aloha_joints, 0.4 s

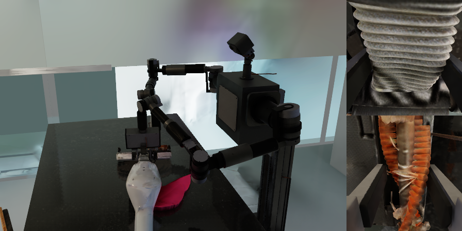R joints -5 63 3 -100 93 57 77, 502 -52 48, 7 57 -82, -10 -81 -57, 30. L joints 9 86 -23 -77 -85 96 -151, 586 63 66, -6 -28 -96, 99 -16 -1, 47. Torso joints 547. Base. Head 0 40. Camera 825 1521 812, -24 -91 -34, -97 25 0
[0.152, 1.493, -0.405, -1.335, -1.481, 1.668, -2.630, 0.57, -0.086, 1.095, 0.049, -1.739, 1.622, 0.995, 1.350, 0.36, 0.547, 0.000, 0.000, 0.000, 0.000, 0.699]

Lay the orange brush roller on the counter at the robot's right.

[0.150, 1.497, -0.403, -1.335, -1.476, 1.663, -2.628, 0.44, -0.069, 1.071, 0.061, -1.760, 1.648, 1.012, 1.346, 0.25, 0.547, 0.000, 0.000, 0.000, 0.000, 0.698]
